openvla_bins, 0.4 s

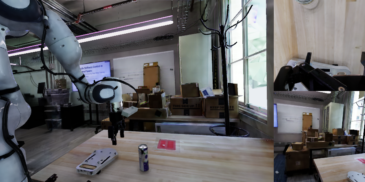R -98 271 668, 10 99 3, -31 6 -95, 86. Camera 473, -6 -100 -4

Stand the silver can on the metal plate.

195 119 135 129 128 127 255
